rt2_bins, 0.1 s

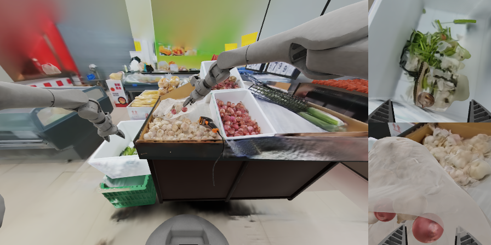R 767 -5 175, 54 41 -73, 60 -80 0, 58. L 625 520 -38, 38 14 -91, 35 -94 0, 90. Base. Camera 46 24 474, 84 0 -54, 0 -100 0

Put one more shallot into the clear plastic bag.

0 126 128 132 128 128 128 139 128 128 128 128 128 128 58 128 128 128
